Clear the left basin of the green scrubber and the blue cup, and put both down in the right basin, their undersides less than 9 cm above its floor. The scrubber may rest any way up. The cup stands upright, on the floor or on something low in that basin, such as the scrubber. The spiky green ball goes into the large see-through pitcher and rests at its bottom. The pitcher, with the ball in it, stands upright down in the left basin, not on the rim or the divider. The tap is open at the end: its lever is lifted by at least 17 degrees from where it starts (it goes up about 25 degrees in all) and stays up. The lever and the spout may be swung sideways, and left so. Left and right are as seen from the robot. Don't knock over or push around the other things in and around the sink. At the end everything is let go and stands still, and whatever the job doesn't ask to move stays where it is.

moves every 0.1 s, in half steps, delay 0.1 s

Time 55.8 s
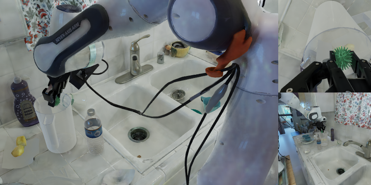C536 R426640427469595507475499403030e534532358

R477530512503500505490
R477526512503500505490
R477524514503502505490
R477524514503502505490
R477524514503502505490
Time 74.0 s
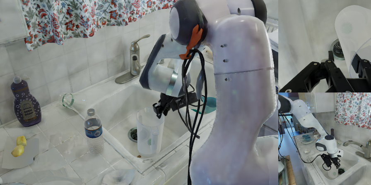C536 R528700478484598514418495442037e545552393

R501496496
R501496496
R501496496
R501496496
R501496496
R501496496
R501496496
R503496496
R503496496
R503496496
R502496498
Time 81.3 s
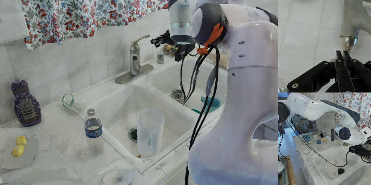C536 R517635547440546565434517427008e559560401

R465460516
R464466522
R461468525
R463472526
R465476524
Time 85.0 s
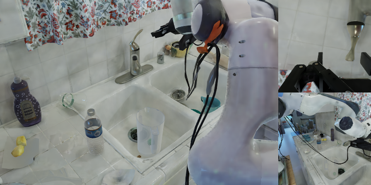C536 R523624548442548566432516428078e559556397

R522476457502494502510
R522476459
R520476459
R517478460
R513478464
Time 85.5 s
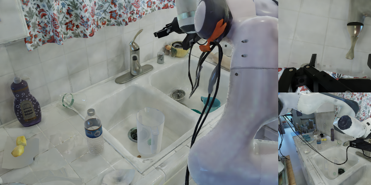C536 R526623546442548566432517428088e561554396

R508480467
R506482469
R504484468
R505484470
R505484470
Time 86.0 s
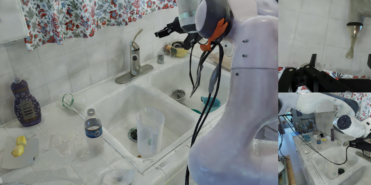C536 R527622546442548566433516428088e561552394

R505484472
R504490478
R501498486
R497504493
R496506499
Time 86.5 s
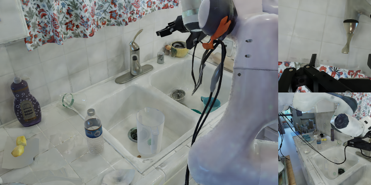C536 R528620542440547565434516427088e562549392

R497506504
R499502508
R499500508
R499500508
R499500508
R501500508
R501500508
R501500508
R501500508
R501502508
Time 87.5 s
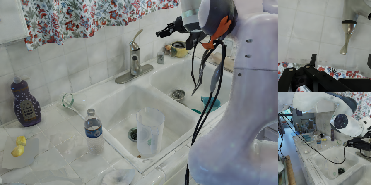C536 R527620541440547565434516427088e562549392

R501502506
R501502504
hold
hold
hold
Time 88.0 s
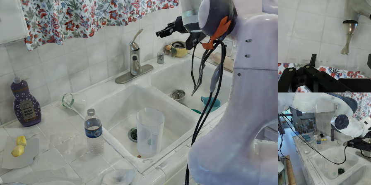C536 R527620542440547565434516427088e562550392

hold
hold
hold
hold
hold
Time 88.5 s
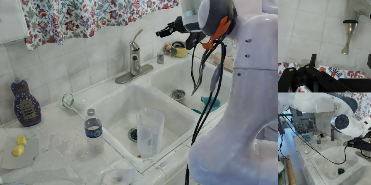C536 R527620542440547565434516427088e562550392

done
